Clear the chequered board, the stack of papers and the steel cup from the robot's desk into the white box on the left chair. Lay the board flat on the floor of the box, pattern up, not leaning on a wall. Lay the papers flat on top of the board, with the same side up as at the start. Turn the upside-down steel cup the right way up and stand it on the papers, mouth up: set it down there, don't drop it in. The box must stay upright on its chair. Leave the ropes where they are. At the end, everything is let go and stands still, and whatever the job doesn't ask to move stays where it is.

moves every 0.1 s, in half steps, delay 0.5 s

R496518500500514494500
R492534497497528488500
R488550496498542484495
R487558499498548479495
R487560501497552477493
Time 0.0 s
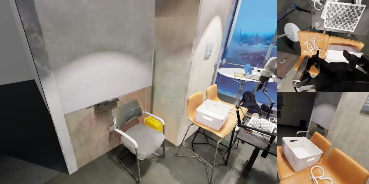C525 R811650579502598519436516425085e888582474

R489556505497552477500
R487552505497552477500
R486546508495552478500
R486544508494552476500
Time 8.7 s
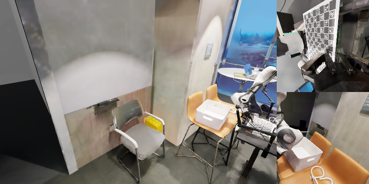C525 R811738556545572448452569554025e833588550

R531382455502500510487
R532372452502500510490
R530362453503498512492
R508374468505488522494
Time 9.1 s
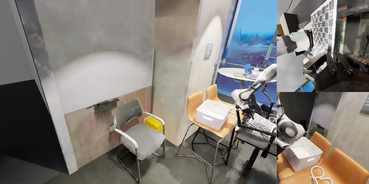C525 R811725557547571448454570554014e837583543

R488390481508478529500
R470408491508468536500
R461422495509462537500
R456430499507458538496
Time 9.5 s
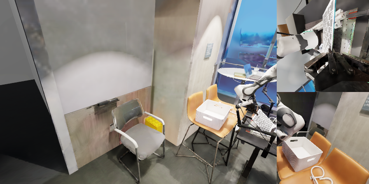C525 R814711554548571448455571554006e842576531

R451432503507456538496
R447434509508456540496
R441434514509456542496
R440434517509456542496
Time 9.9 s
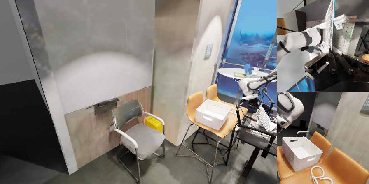C525 R812693554544578457441562552004e851571513

R438434517509456542496
R439436519509456542496
R439436519508454540496
R441440520507454538496
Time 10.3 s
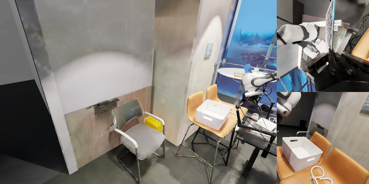C525 R806685556540586468425551542004e856570504

R442444522507452536496
R441450525505452533496
R441456525503450529496
R442462527502448525496
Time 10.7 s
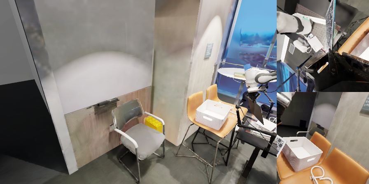C525 R795675560529594483408532524004e862571496

R442466527503448523496
R441472531504446520496
R440476534504444516496
R442484537505442511496
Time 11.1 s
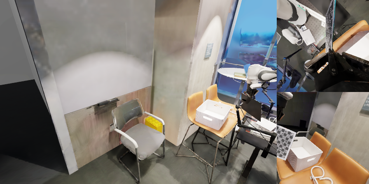C525 R787667564517598493402517503004e865571493

R443490541505442507496
R443494545504442505496
R443498545505440502496
R442498548505440502496
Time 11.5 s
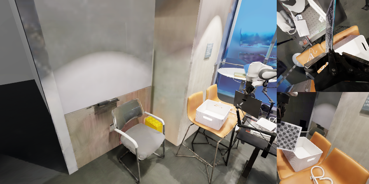C525 R779662567509600499403508479004e866571494

R442498548504440500496
R442496548504440500496
R442496548504440500496
R442496548507438501496
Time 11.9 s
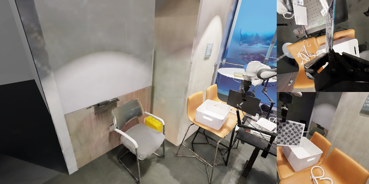C525 R772661571505600504412506453004e863570498

R442496548507438501496
R441496546507438501496
R443494545507440501496
R441494546507440501496
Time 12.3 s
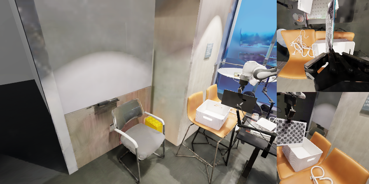C525 R765661576505600507428508431004e859570504

R442494548507440501496
R442496548506438500496
R442496548506438500496
R440496549507438501496
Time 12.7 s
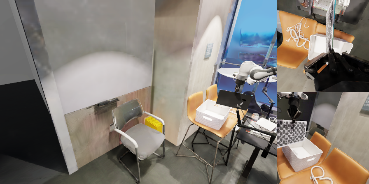C525 R757662582502599512451511413004e854570509

R440494549507438501496
R440494549507440501496
R440492549509440501496
R439492547509440501496
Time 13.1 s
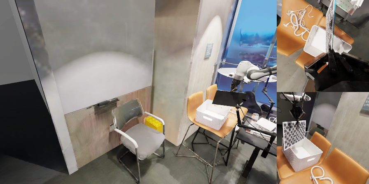C525 R750662587499599514478514404004e850571513

R438494548509438501496
R438494548507438501496
R438494550508438503496
R442492548508442503496
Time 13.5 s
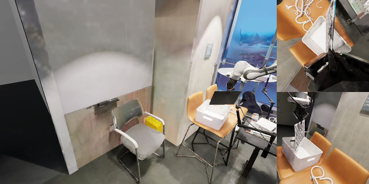C525 R743662592495599516506516402004e845572518

R447492544506448504496
R453492537505456502496
R464490528503470503496
R467490525502474506496
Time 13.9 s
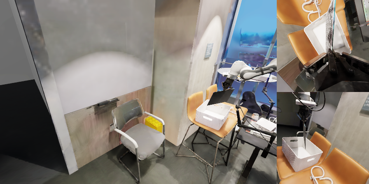C525 R737662596492598517530519407004e841573521

R471490523502476506496
R472488522502476506496
R472490522502476506496
R471490523500476506496
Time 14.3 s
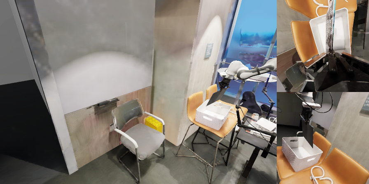C525 R730663602488598518554521419004e837576526

R470490521500476506496
R475490517500482506496
R479490513499488507496
R482490510499492507496
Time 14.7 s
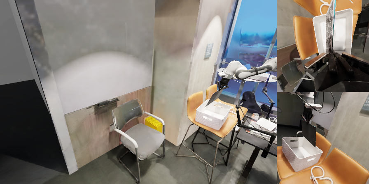C525 R728663604487598518562522425004e835577528

R484488509499494507496
R485488506499494507496
R487488505499494507496
R489492505498494505496
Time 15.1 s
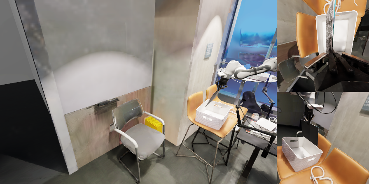C525 R726663606486597518568522430004e834578529

R493494503
R494498502
hold
hold
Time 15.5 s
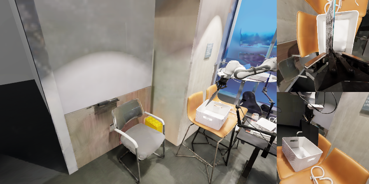C525 R725663606485597517569523431004e834578530

hold
hold
hold
hold
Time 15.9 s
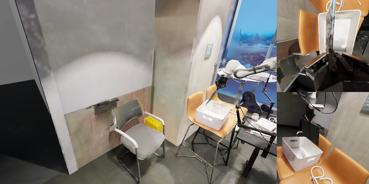C525 R724662607483597516570524432004e834578530

R496528506
R489558511
R486580514
R485596517
R486602519
R491596519
R491594521
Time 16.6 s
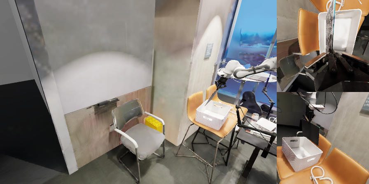C525 R723663607483597516570524433004e833579531

R491592521506502498496
R493586520506502498496
R491588521506504498496
R490590522506504498496
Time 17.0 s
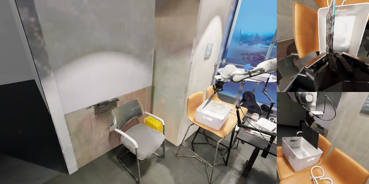C525 R720674609482597514570523432004e829582535

R487586521506504498496
R485582521506504498496
R482572520505504496496
R482562520505504496496
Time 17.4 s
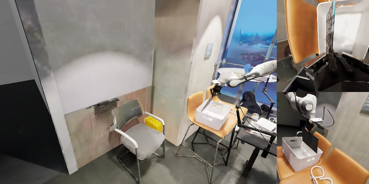C525 R717690611481597514570523433004e823587541

R485538515507504497496
R486532514507504497496
R489526511507504497496
R491524510506504498496
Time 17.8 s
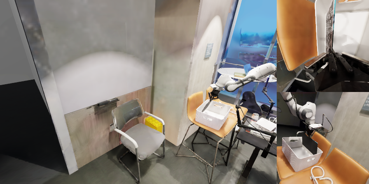C525 R716703614481597514570523433004e819593545

R493524509506504498496
R495520509505504496496
R497518508507504495496
R497518508507504495496
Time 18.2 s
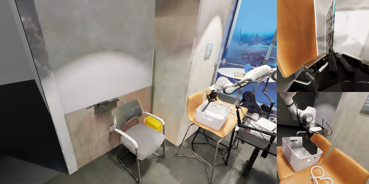C525 R714710615481597514570523433004e816597548

R498518505507504497496
R498520505506504498496
R500514504506504498496
R500508504506502498496
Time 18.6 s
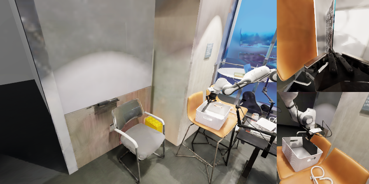C525 R713714616481597514570523433004e815599550

R500504504507502497496
R500502504507502497496
R500502504507502497496
R500502504507502497496
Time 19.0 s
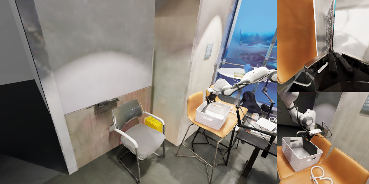C525 R713716617481597514570523433004e814601550

R501502502505502496496
R500506504503502497517
R500510504501502497517
R502516504499502498537
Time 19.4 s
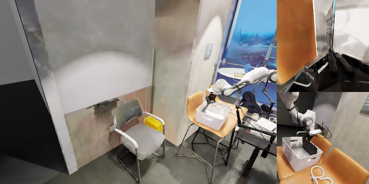C525 R713717617481597514570523432004e813601551

R503520501499502498527
R514528488497500499523
R524534475498500501514
R539542460498500501507
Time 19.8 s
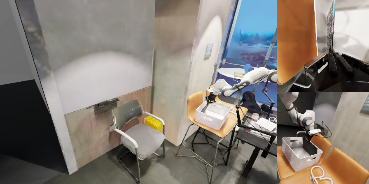C525 R712717617482597517570524433010e812601550

R554548447
R564552441497500499506
R569550437
R568548439499502498509
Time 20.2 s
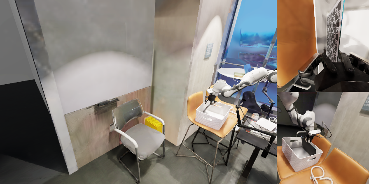C525 R712719618483597517570525433045e812602550

R567548442499502498506
R560548447499502498510
R557550450497500499506
R549550458497500499511
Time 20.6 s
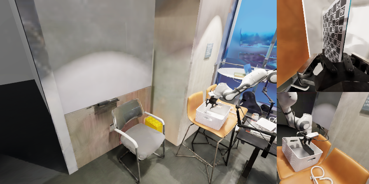C525 R716727613482597517570525433052e812602550

R544554464497502499507
R535554470499502498510
R529554475499502498505
R523550477499500498508
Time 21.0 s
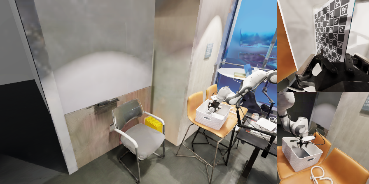C525 R722735607482597518570525433061e811602549

R520544481
R516530487
R515526489
R513522490
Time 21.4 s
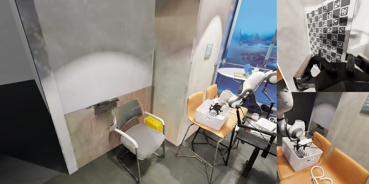C525 R727744603483597517570525433076e809604549

R511520491
R512514493
R510514494
R510514494
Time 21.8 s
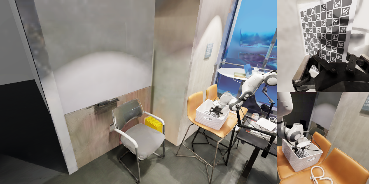C525 R729751601483597517570524433082e807607549

R510516494
R510518494
R508512494
R507508495
